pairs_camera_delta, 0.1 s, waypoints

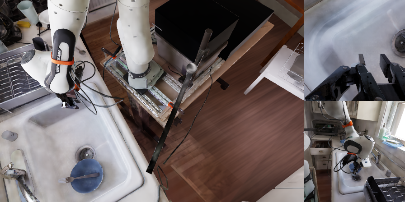R -383 18 951, 20 52 83, -2 85 -53, 31. Camera 918, 0 -43 -90

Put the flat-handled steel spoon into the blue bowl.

position x=+7 y=-100 z=+14 rotation rx=-0.1 ry=+2.4 rz=+5.9 grip=-1
